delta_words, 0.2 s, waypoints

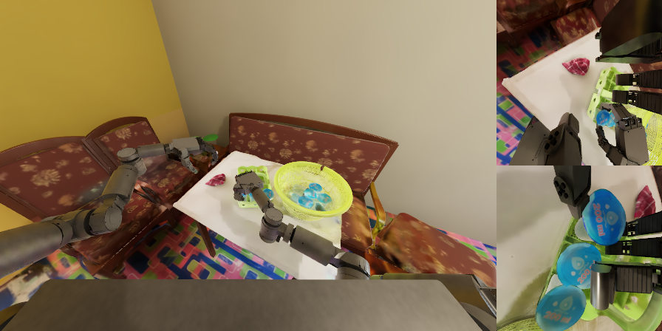R -25 579 478, -14 99 -2, -14 -4 -99, 43, tips -59 -65 137, -73 -123 140, -43 -128 132, -6 -90 64. L -222 430 532, 14 96 -22, 62 9 78, 77, tips -58 69 138, -73 153 129, -54 185 130, -11 105 32. Base. Camera 664, 0 63 78, 100 -1 0

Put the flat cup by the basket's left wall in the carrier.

R left 1 down 7 near 1 tipaway 0 open 30t500507505i499498501m493486507 L right 0 open 2t500500500i500499500m500499500r500500500
